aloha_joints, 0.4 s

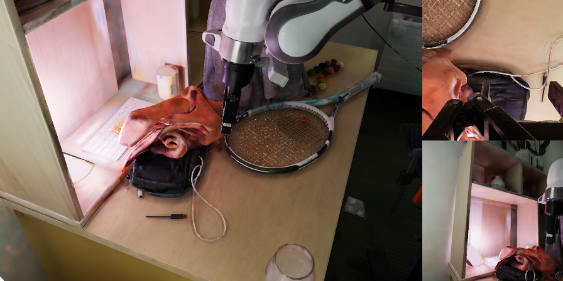R joints 3 21 -4 -108 7 137 -6, 661 -2 205, 14 6 -99, 0 100 6, 69. Camera 648 722 761, 5 -76 -65, -100 -7 0
[0.045, 0.373, -0.067, -1.884, 0.114, 2.385, -0.105, 0.79]

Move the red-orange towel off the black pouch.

[0.001, 0.464, -0.100, -1.734, 0.077, 2.349, -0.157, 0.92]
